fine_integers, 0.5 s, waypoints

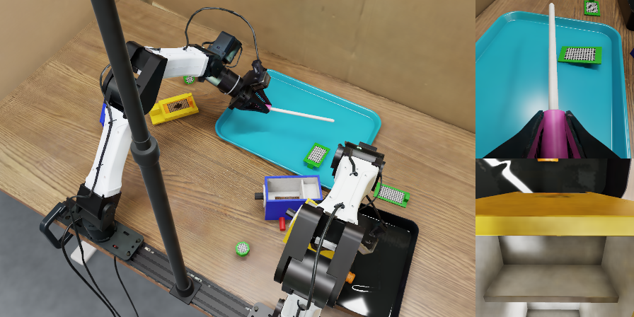R 211 -214 127, -15 12 -98, -99 2 16, 70. L 485 76 101, 20 -83 -52, -97 -25 4, 18. Camera -259 -285 1067, 48 29 -83, 51 -86 -1
21144,-21429,12663,21587,-22230,-2947,7030,48490,7619,10120,18386,-13907,9929,1753

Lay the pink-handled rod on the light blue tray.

21133,-21424,12672,21583,-22241,-2950,2855,56669,7944,6993,18748,-12981,11050,0
